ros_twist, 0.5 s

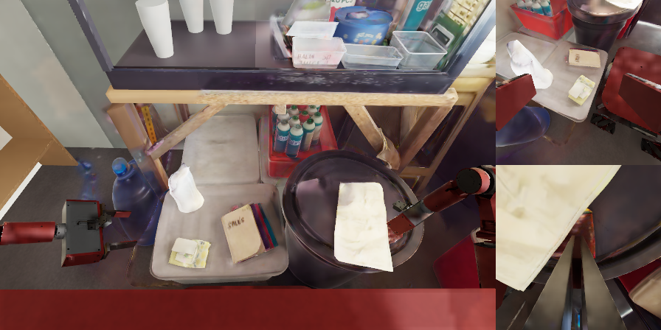R 422 -472 54, 10 6 -99, 49 -87 0, 0. L 379 338 132, 34 -69 -64, -90 -43 -1, 92. Base. Camera 94 -2 760, 64 0 -77, 0 -100 0

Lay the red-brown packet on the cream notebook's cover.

right_twist: {linear: {x: 0.000, y: -0.006, z: -0.060}, angular: {x: -0.01, y: 0.00, z: 0.00}}
right_gripper: {position: 0.000}
left_twist: {linear: {x: 0.000, y: 0.000, z: 0.000}, angular: {x: 0.00, y: 0.00, z: 0.00}}
left_gripper: {position: 0.092}
cmd_vel: {linear: {x: 0.000, y: 0.000}, angular: {z: 0.000}}
